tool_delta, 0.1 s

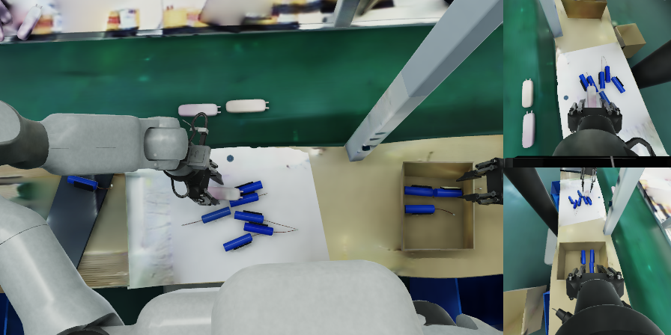R 444 1203 171, -43 90 -1, 2 2 100, 36. L -75 1293 174, 35 92 -19, -15 -14 -98, 48. Camera 1321, 0 98 18, 100 0 0

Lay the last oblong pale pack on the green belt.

R552486462502506494501 L500499507500500499458
